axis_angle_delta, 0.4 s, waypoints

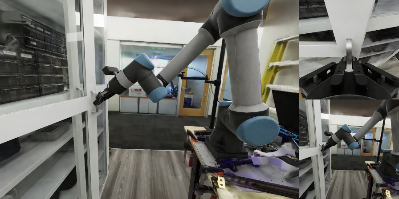R 640 55 -15, 75 -12 -64, -16 -99 0, 13. Camera 381 585 121, 4 -98 -20, -100 -5 6

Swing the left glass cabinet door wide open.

position: -2.5 0.6 0.2; rotation: -0.09 0.00 -1.00 3.0; gripper: 0.0
